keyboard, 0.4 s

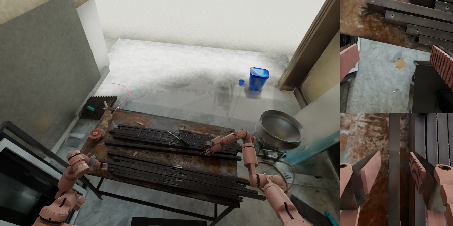R 254 1115 622, -53 84 12, 13 -6 99, 36. L -399 1041 456, 0 97 25, 100 1 -2, 81. Camera 1187, 2 75 66, 100 -3 0

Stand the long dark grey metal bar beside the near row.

R> a1 f11 s2 x4
